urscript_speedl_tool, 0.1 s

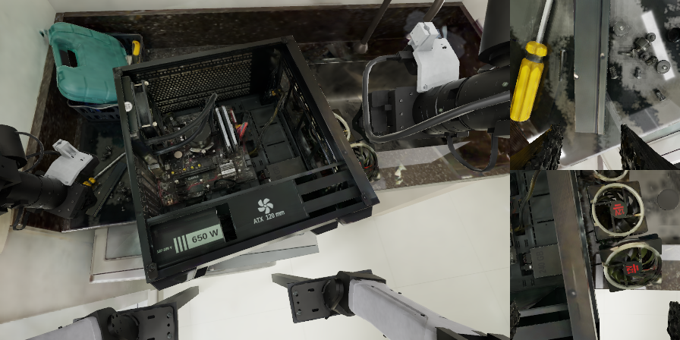R 233 314 218, -9 90 43, 99 2 15, 94. L -345 548 139, 5 99 16, 95 0 -32, 39. Camera 613, 7 93 37, 100 -7 0

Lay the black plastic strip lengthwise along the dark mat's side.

speedl(in_tool([0.000, 0.000, 0.000, 0.00, 0.00, 0.00]), a=5) # right
rq_move(0) # right
speedl(in_tool([0.000, 0.000, 0.000, 0.00, 0.00, 0.00]), a=5) # left
rq_move(145) # left
